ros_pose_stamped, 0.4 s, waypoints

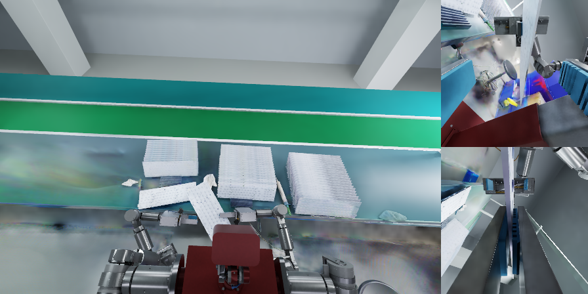R 318 20 199, -10 99 5, -54 -10 84, 3. L 293 161 185, 1 -99 -12, -55 -11 83, 74. Camera -73 44 1178, 66 0 -75, 3 -100 3
right_pose: {position: {x: 0.3185, y: 0.0195, z: 0.1987}, orientation: {x: -0.230, y: 0.648, z: 0.705, w: 0.171}}
right_gripper: {position: 0.0026}
left_pose: {position: {x: 0.2931, y: 0.1609, z: 0.1850}, orientation: {x: 0.720, y: -0.208, z: 0.194, w: 0.633}}
left_gripper: {position: 0.0740}

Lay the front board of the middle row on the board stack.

right_pose: {position: {x: 0.3184, y: 0.0195, z: 0.1986}, orientation: {x: -0.230, y: 0.648, z: 0.705, w: 0.171}}
right_gripper: {position: 0.0000}
left_pose: {position: {x: 0.3121, y: 0.1344, z: 0.2122}, orientation: {x: 0.716, y: -0.214, z: 0.197, w: 0.635}}
left_gripper: {position: 0.0078}
